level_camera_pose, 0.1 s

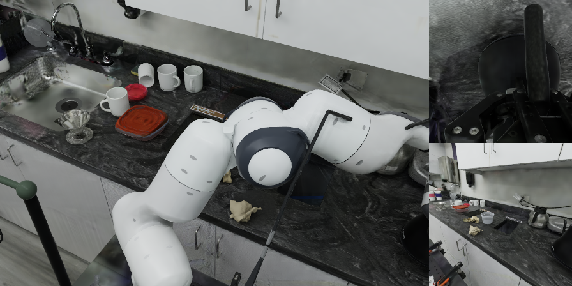R 578 846 548, 13 92 38, -96 1 29, 20. Camera 986, 0 68 73, 100 0 0
R644711387513592538404501529020

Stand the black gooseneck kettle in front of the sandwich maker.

R645715388512590542404500529000
